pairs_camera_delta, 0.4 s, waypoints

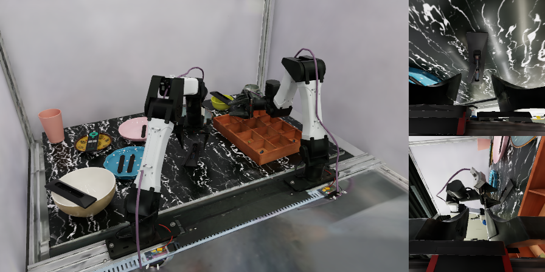R 112 -112 1281, -100 5 -7, 1 87 49, 40. L -42 33 1240, 1 78 63, 100 4 -7, 78. Camera 705, 0 -86 -51

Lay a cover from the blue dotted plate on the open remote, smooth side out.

R: position x=+0 y=+0 z=+0 grip=+1 | L: position x=+1 y=-20 z=+1 rotation rx=+3.1 ry=+0.8 rz=-0.3 grip=+1
